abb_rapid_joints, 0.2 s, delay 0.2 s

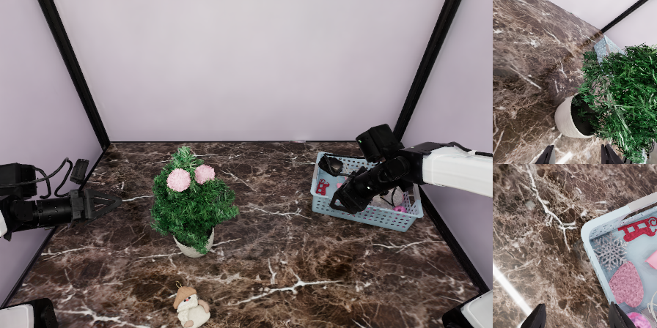R joints 27 84 58 -34 -10 -25, 318 -233 129, 39 35 -85, 75 -66 8, 54. L joints 16 59 33 -25 62 -3, 258 318 175, 52 -77 -38, -35 -59 72, 35. Camera -179 0 668, 76 1 -65, 1 -100 -1
T_ROB_R: MoveAbsJ [27.0,83.6,57.9,-34.5,-9.5,-24.8], vmax, fine, tool0;
T_ROB_R: g_MoveTo 54.2;
T_ROB_L: MoveAbsJ [16.2,58.6,32.6,-25.3,62.0,-2.9], vmax, fine, tool0;
T_ROB_L: g_MoveTo 34.7;

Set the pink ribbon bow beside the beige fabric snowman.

T_ROB_R: MoveAbsJ [6.9,97.2,72.5,-42.6,-21.6,-50.3], vmax, fine, tool0;
T_ROB_R: g_MoveTo 45.8;
T_ROB_L: g_MoveTo 35.9;
